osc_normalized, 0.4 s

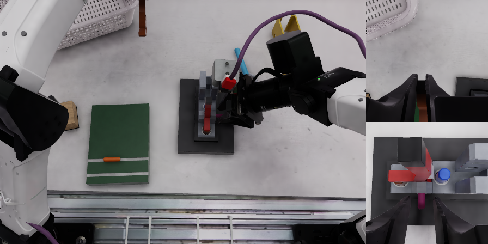R 254 -58 71, 3 82 -57, 100 -3 0, 27. L 442 101 219, 56 7 -82, 3 -100 -6, 12. Camera -3 17 690, 36 1 -93, 1 -100 -1

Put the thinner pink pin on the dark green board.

[-0.002, -0.004, -0.005, -0.005, 0.005, -0.005, 0.37, 0.159, 0.233, 0.065, -0.002, -0.041, 0.014, 1.00]
